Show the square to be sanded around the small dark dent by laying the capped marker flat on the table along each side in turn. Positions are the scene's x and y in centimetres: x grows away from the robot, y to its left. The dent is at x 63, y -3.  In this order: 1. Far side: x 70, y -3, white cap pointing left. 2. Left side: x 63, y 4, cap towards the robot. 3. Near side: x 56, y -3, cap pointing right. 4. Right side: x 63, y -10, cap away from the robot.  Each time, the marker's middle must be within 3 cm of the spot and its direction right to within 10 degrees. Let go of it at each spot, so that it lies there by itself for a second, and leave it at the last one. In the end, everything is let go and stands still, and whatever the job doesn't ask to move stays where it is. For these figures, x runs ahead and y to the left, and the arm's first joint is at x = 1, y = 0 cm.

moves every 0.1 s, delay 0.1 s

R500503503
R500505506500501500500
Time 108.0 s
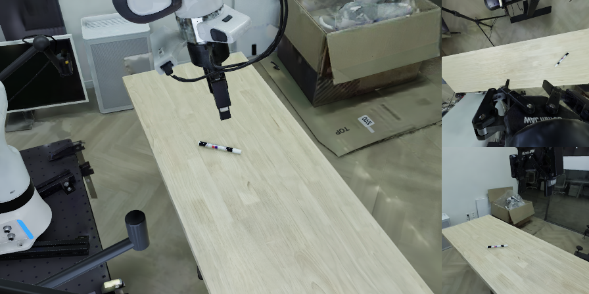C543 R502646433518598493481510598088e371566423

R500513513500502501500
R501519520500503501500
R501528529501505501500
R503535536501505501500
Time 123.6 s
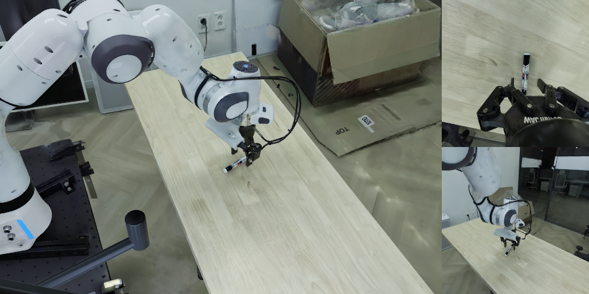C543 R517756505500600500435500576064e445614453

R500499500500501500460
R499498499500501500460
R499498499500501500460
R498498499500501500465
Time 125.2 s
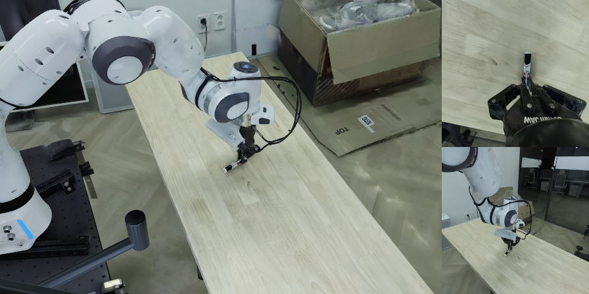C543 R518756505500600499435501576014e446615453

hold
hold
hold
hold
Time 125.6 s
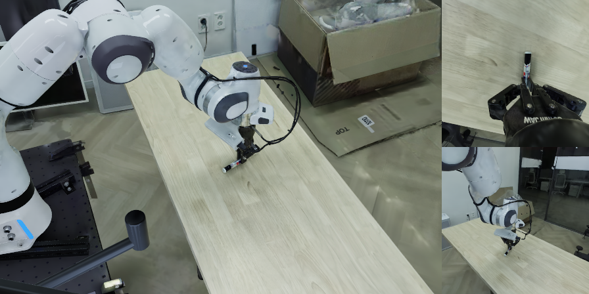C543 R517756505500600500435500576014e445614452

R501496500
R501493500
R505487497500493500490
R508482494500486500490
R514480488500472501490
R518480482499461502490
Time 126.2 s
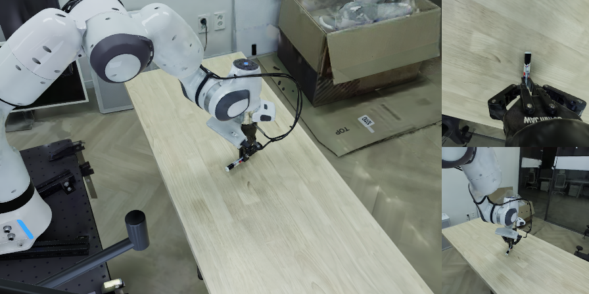C543 R520753505502600500430502571014e445613451

R523484477499452503490
R528488476499447503490
R531495478499446502490
R533502481499446502490
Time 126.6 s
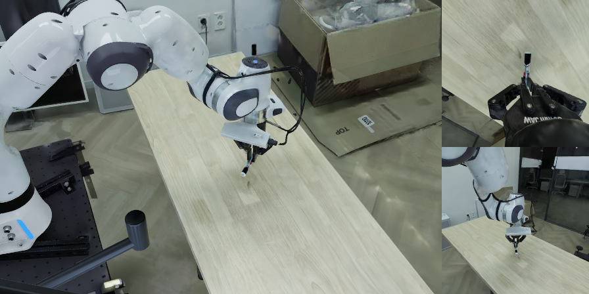C543 R526747497502600500406502533014e447611444

R531511485499450503490
R529517489500454503490
R525520492500462503490
R522521495501468503490
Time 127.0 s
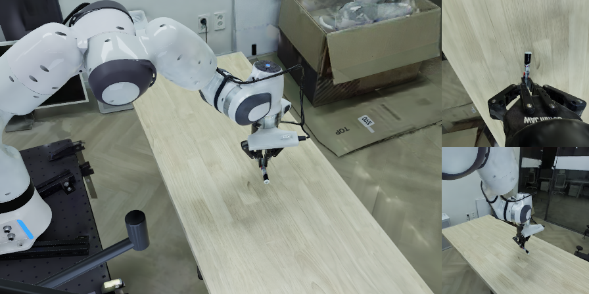C543 R533747490503600499401502485014e449615438

R518520498501477503490
R514518501501484503490
R510516503500491503490
R508515504500494502490
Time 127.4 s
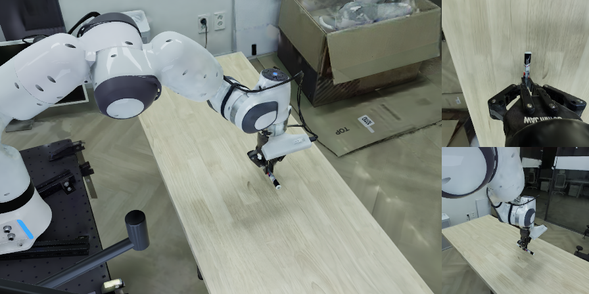C543 R537751488502600499407502464014e452620436

R506513504500496502490
R506512504500497502490
R506511504
R506510504
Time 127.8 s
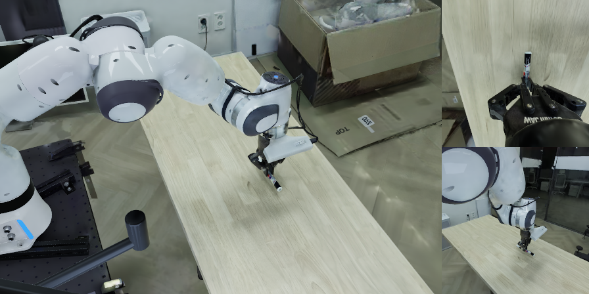C543 R537753488502600499408501461014e453622436

R505509504
R505508504
R505508504500498502540
R505508504500498502540
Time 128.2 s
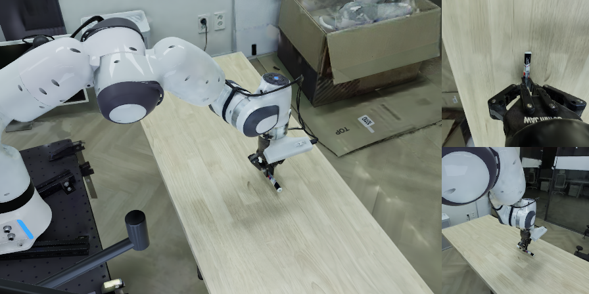C543 R537754488502600499408501461014e453623436

R505508505500498502540
R506507504501499501540
R506505503501500501533
R505503502500500500524
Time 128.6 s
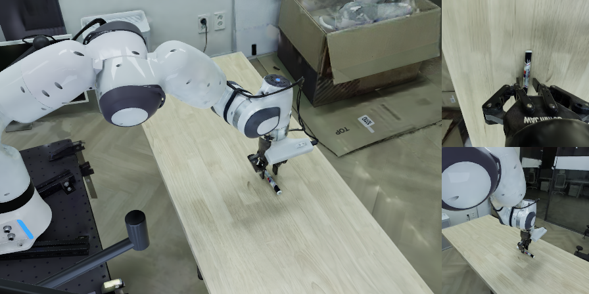C543 R537756489500600500408500460045e453625436

R503500501500500500516
R501498501500500500507
R500497501
R499497500
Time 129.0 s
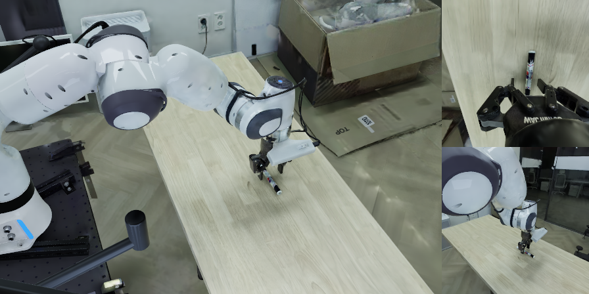C543 R539757489500600500409500460065e454627436

R499497500
R498498500
R498498500
R498498499
R498498499
R499498499
R498498499
R498498499
R498498499
R498498499
R498499499
R498499499
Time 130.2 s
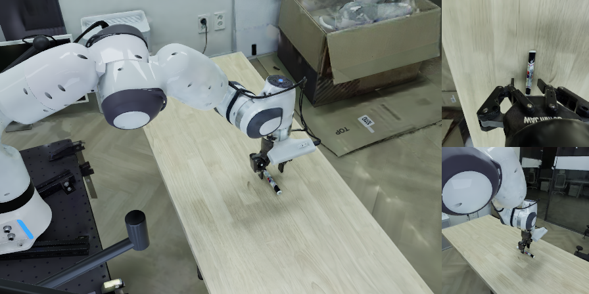C543 R539756489500600500408500460065e454627436

R498500499
R498500499
R499500499
hold
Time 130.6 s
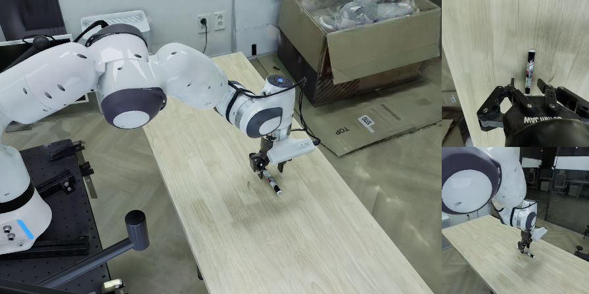C543 R538756490500600500408500460065e454626436

hold
hold
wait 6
R500501500500500500460
R500501500500500500460
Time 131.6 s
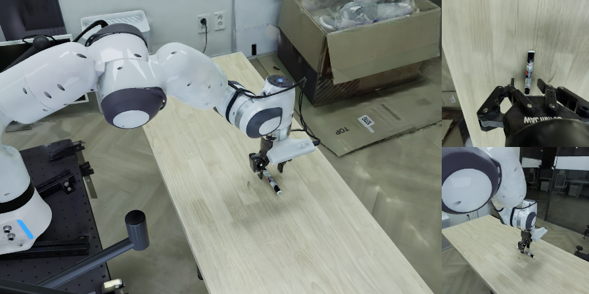C543 R538756489500600500408500460064e454626436

R500501500500500500460
R500501500500500500460
R500501500500500500460
R500501500500500500465
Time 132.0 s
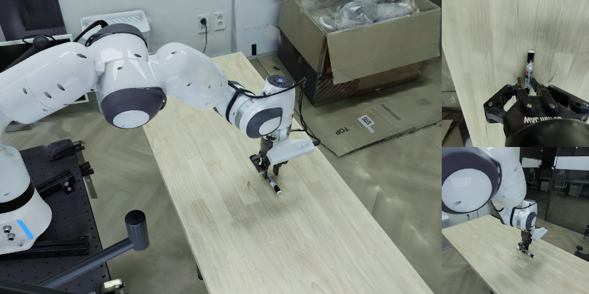C543 R538756489500600500408500460030e454626436

R500501501500500500474
R500501501500500500484
R500501501500500500486
R500501501500500500486
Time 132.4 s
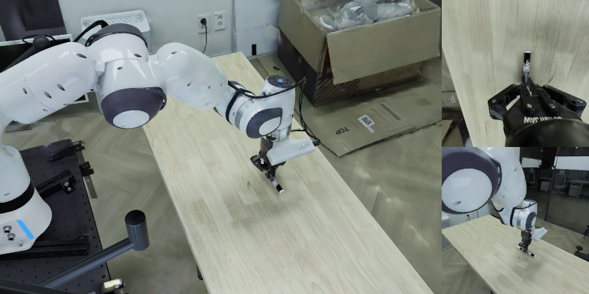C543 R538756489500600500408500460014e454626436

R500496501500500500486
R500491501
R498484501500512500490
R496477501500523500490
R492474501499538500490
R489473501499548500490
R487478501498558500490
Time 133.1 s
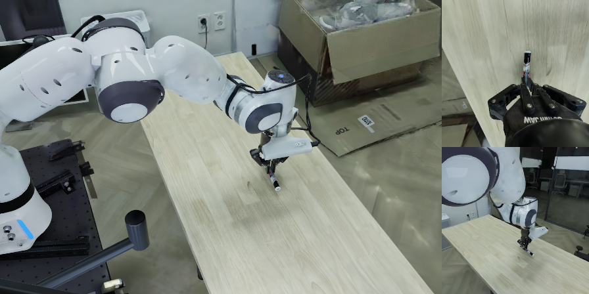C543 R538751490499600501402500482014e452622438

R486483502498564499490
R486489502499568499490
R486494503499571498490
R486497503499574498490
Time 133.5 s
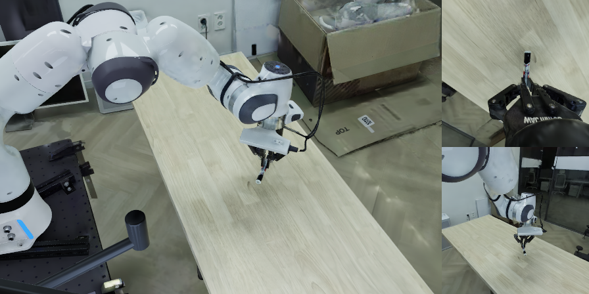C543 R534747491498600500410498544014e449616442

R486498503499575498490
R486498504499576498490
R485498504499577498490
R485498504499577498490
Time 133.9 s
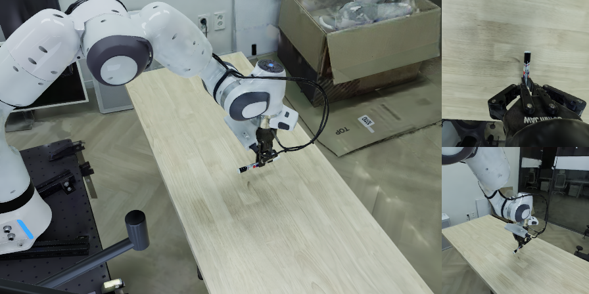C543 R530746492498600500465500594014e445612449

R485498504499576498490
R485499504499575498490
R485499504499574498490
R485500504499573498490
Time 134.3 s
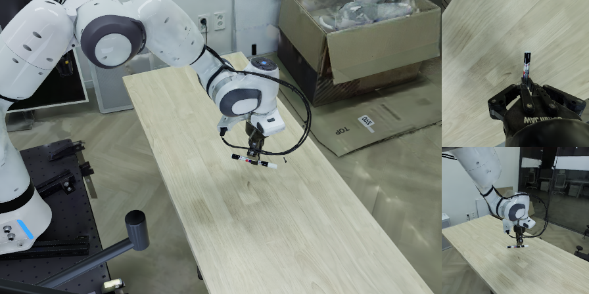C543 R527746494498600500540501592014e441609456

R485501504500571499490
R485501504500569499490
R485501503500567499490
R486502503499565499490
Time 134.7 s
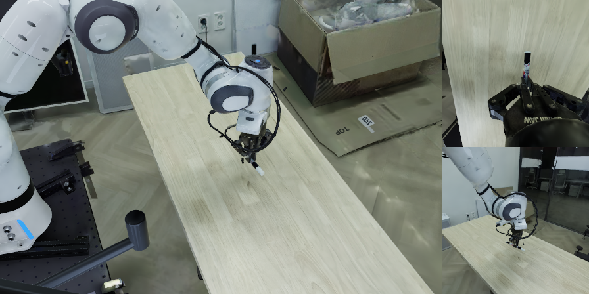C543 R523745495499600500591501542014e437607463

R486502503499562499490
R486502504499559499490
R486502504499556499490
R487502503499553499490
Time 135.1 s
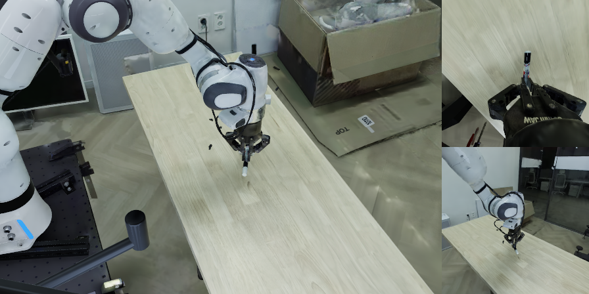C543 R520745496499600500598501481014e432606468

R488503503500550499490
R489505502500545500490
R490508502500542500490
R491512501499537500490
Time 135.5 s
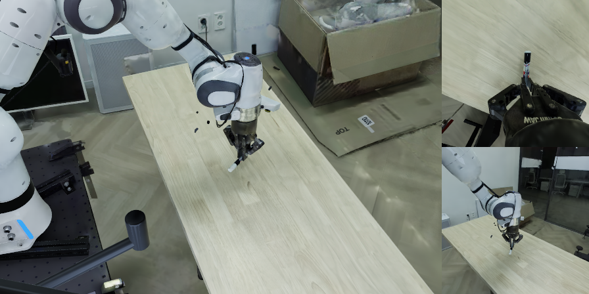C543 R517745497500600501577501437014e429606473

R492516502499534500490
R493520502499528500490
R495523502499524500490e492521524
R497524501499518499490e491523526
